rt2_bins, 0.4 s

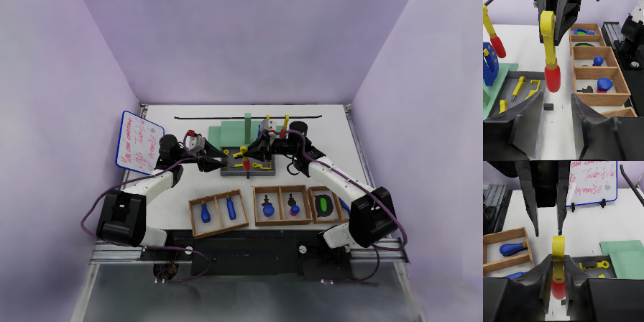R 291 -6 261, 10 99 -10, 100 -9 2, 12. L 278 77 228, 2 -100 0, -100 -2 0, 34. Camera -165 7 950, 52 1 -86, 0 -100 -1

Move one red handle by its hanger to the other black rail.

0 124 137 129 129 129 137 255 128 128 128 128 128 128 156
